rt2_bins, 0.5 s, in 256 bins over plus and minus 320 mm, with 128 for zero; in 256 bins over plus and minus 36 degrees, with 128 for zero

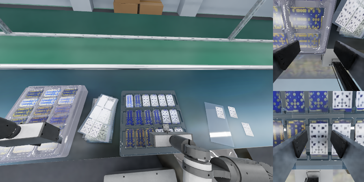R 396 -88 37, 34 -1 -94, -3 -100 0, 47. L 376 408 126, -1 -3 -100, 4 -100 3, 71. Camera 284 90 620, 55 -9 -83, -6 -100 7

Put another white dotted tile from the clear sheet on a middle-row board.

0 128 128 130 127 129 128 99 128 128 128 128 128 128 48
